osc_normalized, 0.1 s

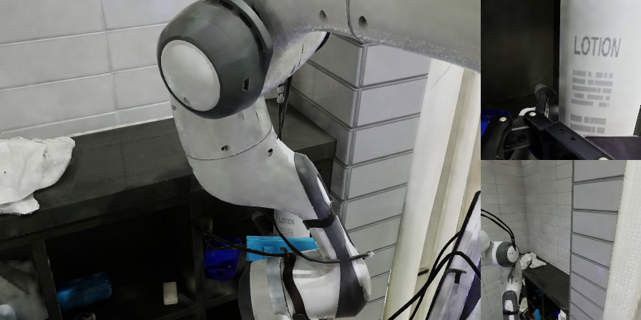R 395 -339 85, 44 -90 -8, -90 -44 0, 88. Camera 73 412 738, 43 -75 -51, -87 -50 0

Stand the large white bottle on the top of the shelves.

[0.000, 0.000, 0.000, 0.000, 0.000, 0.000, -1.00]
